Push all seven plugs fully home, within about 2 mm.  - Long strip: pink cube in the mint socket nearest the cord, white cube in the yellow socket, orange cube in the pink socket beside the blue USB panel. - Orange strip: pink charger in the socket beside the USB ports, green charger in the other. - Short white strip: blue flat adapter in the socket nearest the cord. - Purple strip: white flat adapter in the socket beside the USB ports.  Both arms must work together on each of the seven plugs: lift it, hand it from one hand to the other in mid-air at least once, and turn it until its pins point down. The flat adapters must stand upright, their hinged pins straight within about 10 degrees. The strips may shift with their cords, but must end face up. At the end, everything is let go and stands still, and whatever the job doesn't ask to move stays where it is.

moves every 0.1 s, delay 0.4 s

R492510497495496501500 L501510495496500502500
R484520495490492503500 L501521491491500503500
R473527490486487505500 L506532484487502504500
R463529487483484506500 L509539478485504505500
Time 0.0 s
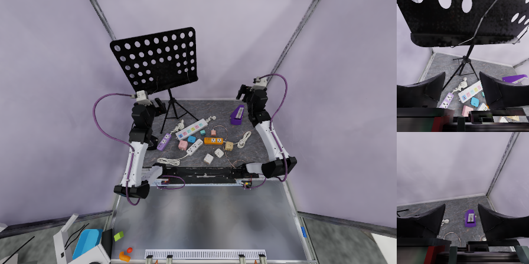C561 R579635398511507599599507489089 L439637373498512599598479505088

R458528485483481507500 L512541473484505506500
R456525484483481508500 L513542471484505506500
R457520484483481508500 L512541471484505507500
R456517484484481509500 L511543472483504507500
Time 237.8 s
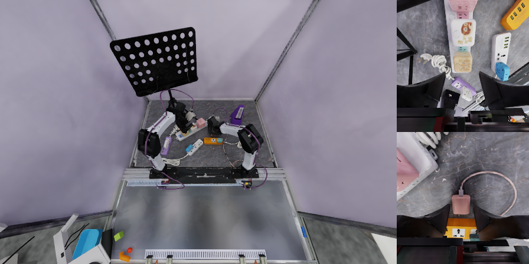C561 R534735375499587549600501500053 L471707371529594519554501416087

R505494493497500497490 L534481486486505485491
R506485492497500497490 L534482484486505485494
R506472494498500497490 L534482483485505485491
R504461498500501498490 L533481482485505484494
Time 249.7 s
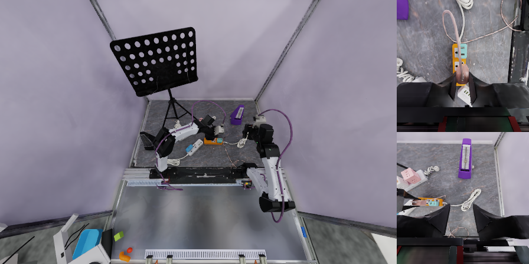C561 R586677348500552586600501500063 L531713351565576497496500400027

R500487501 L504515503
R500489501 L503514502
R500494501 L501509502
L500503501
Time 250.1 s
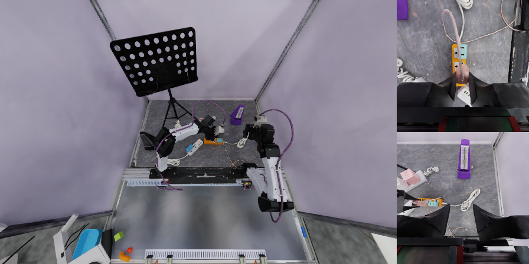C561 R586676348500551586600501499063 L532714351565576497496500400027

hold
hold
hold
hold
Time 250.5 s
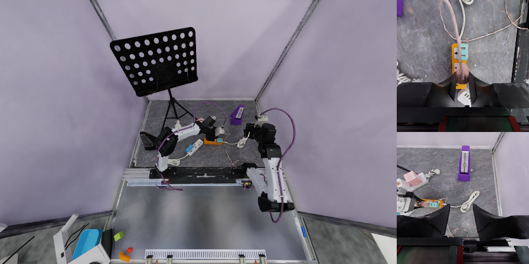C561 R586673349499549587600500501063 L532718351564577497496500400027

L500500500
L502502501
L502503500
L502505500
L502506499
L501508498499501501490
L501507498
L501505499
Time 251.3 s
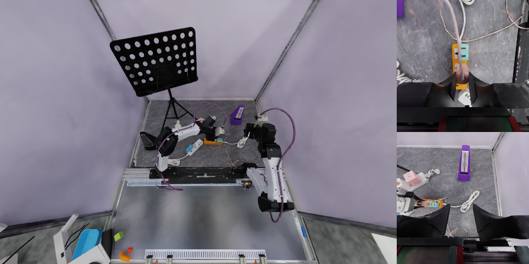C561 R586673349499549587600500501063 L533718352565576497495501400027

L501503499
L501502499
hold
hold
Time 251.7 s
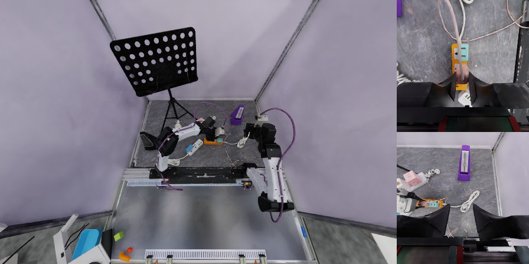C561 R586673349499549587600500501063 L533719351564577497495501400027

hold
hold
L501498500
L501498500
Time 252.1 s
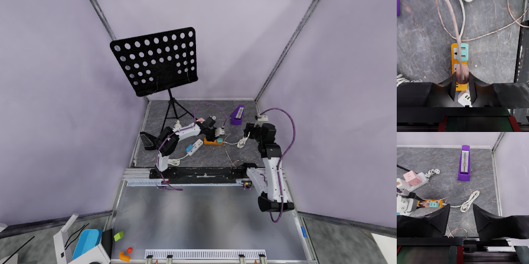C561 R586673349499549587600500501063 L533720351564577497495500400027

L502498501
L503499501501500499490
L503500501
L503501502
L502502502
L501503502
L500504501
L499505500
L498505499
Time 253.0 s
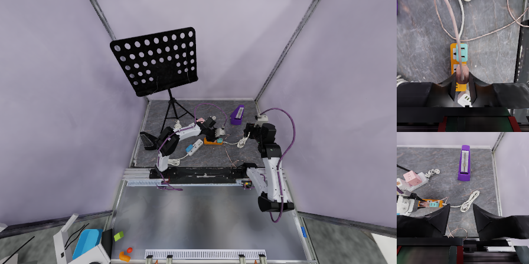C561 R586673349499549587600500501063 L533720351564577496494500400027

L498505499
L498504499
L498504499
L498504500
